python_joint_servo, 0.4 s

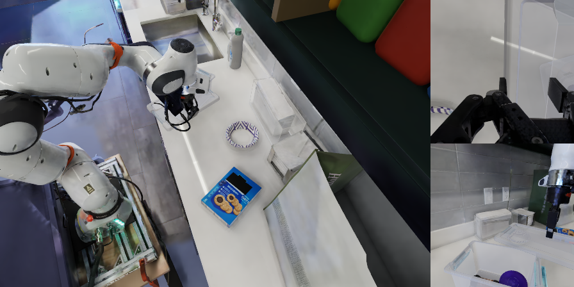R joints 15 -19 -1 -142 9 126 -1, 419 133 179, -1 14 -99, -16 98 14, 52. Camera 183 -508 949, 28 48 -83, 86 -50 0
arm.servo_j([0.256, -0.333, -0.010, -2.485, 0.151, 2.192, -0.009])
arm.gripper.move(0.052)

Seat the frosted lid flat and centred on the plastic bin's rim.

arm.servo_j([0.334, -0.027, 0.046, -2.149, 0.191, 2.171, -0.108])
arm.gripper.move(0.042)
